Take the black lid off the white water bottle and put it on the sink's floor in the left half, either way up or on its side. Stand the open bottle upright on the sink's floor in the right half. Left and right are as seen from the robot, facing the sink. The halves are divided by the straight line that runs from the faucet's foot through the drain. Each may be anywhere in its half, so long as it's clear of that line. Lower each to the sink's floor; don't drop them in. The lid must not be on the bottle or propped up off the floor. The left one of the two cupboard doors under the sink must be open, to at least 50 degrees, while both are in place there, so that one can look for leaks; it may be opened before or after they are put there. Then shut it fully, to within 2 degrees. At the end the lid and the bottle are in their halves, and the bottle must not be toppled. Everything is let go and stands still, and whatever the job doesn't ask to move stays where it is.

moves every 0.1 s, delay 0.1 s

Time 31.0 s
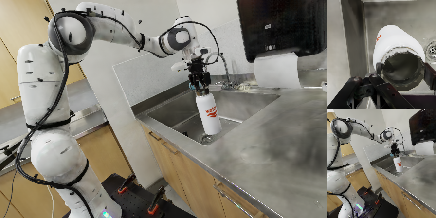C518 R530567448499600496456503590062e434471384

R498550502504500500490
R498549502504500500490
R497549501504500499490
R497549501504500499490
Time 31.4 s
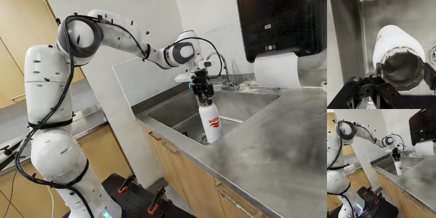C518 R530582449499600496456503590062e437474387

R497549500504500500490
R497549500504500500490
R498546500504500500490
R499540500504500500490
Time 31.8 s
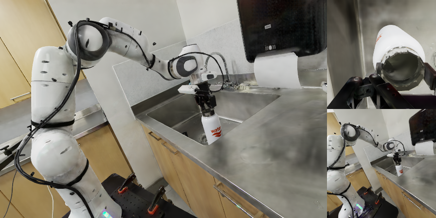C518 R530596449499600496457503590062e441478390

R499534500504499500490
R499522499504499499490
R499517499504499499490
R498514499504499499490
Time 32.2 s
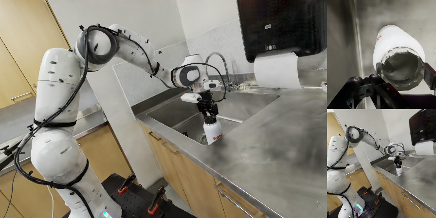C518 R530605449499600496457503590062e443481393

R498513498504499500490
R498513498504500500490
R498513498504500500490
R498512498504499500490
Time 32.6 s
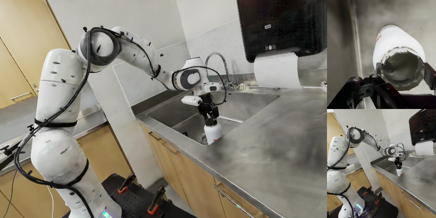C518 R530608450499600496457503590062e444483394

R498512498504499500490
R498512498504499500490
R499509498504500500490
R499506497504500500490
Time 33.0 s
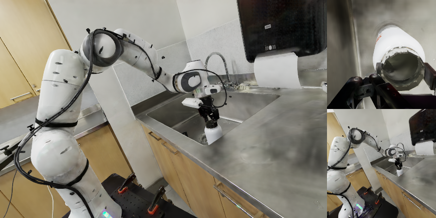C518 R530611450499600496457503590062e445484394

R499503497504500500490
R499503497504499500490
R499503497503499500490
R499503497503499500490
R498503497
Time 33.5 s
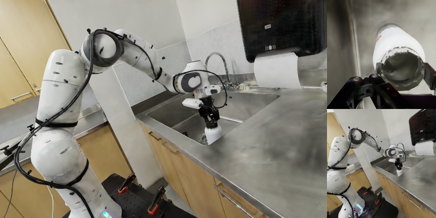C518 R530612450499600498456502590062e445484394

R497503497
R496502498
R495502499
R496502499
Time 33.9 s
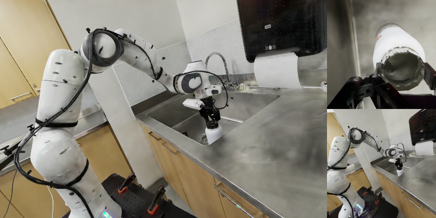C518 R531612449499600499456500590062e445484394

R496502499
R496502500
R496502500
R497502500
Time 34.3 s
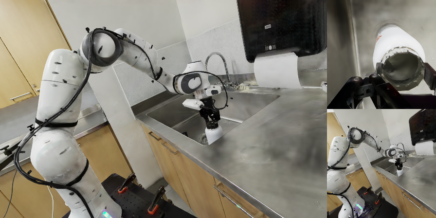C518 R530612449500600500456500590062e445483394

R497502500
R498502500
R498502500
R498502500500500500526
R498502499500501500526
R498502499500501500526
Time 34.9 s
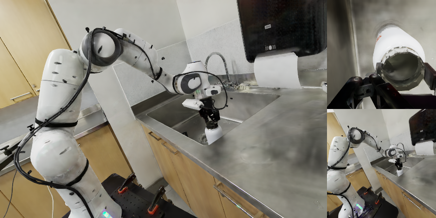C518 R529612449499600499456500590069e445483394

R502500500500501500519
R507496500500501498509
R509494500
R508495500
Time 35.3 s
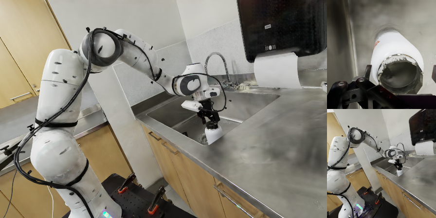C518 R528613449498600500456500590088e445483394

R506495499
R505496499
R503497499
hold
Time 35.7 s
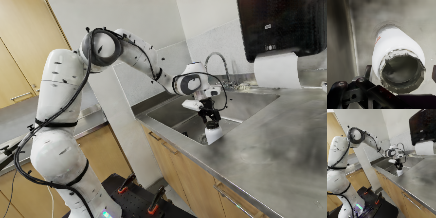C518 R530612449500600500456500590088e445483393

hold
R499485500
R498471500
R492454500499499501460
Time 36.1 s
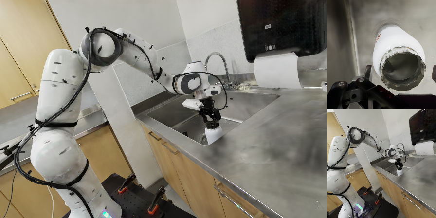C518 R530610450500600501457499590088e444482392

R486442499499499501460
R474450499499493496460
R464463498498487490460
R452483497498483488467
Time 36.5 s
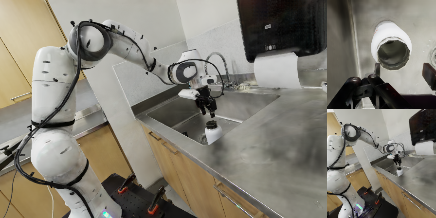C518 R528594451504600501452501588055e438475389

R445496497499482486478
R443501496500482486488
R443501495500482486500
R444499495500482486500
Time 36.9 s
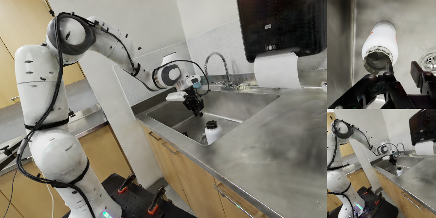C518 R514593453518598502438510578032e428468384

R445497495501482486500
R445497496501482486500
R445497497502482486500
R445497498502482487500
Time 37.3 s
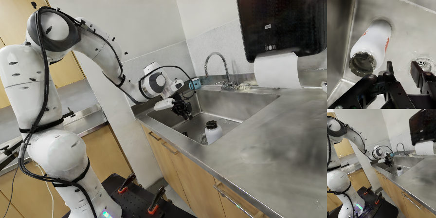C518 R500593454533594506427521565032e420463379

R445496499502482488500
R446496500502482488500
R447496501502482488500
R447496501502482488500
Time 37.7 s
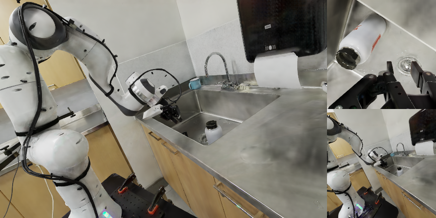C518 R486593455544589513420532551032e414460374

R447496502502482488500
R448496503501482487500
R448495503501483487500
R449495503500483486500
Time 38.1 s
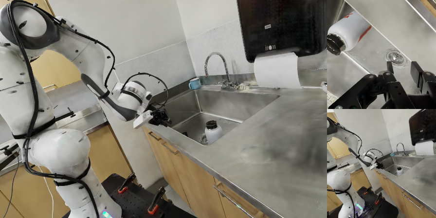C518 R471593456552582524417542536032e410459370

R450495503500482485500
R451498505501481484500
R452501506501481483500
R454506509501480483500
